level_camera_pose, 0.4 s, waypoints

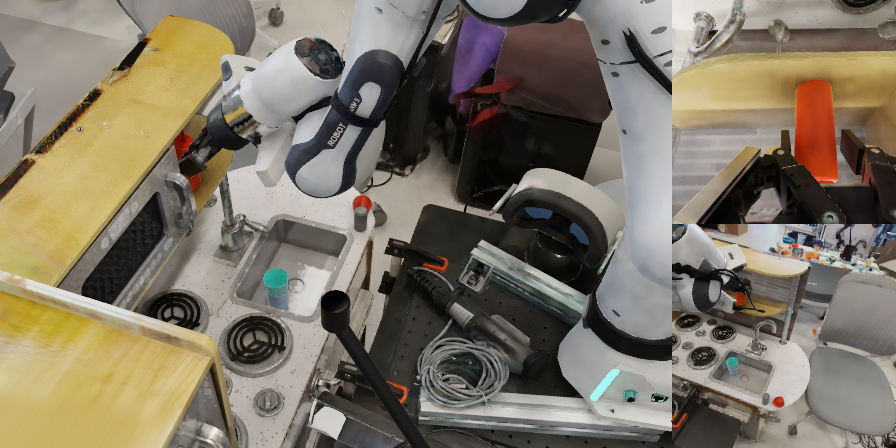R -240 742 869, -65 73 23, -33 0 -94, 48. Camera 1043, 0 72 70, 100 0 0
R440686467435573523467500406048

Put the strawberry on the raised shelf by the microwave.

R455682463442578522464500407054
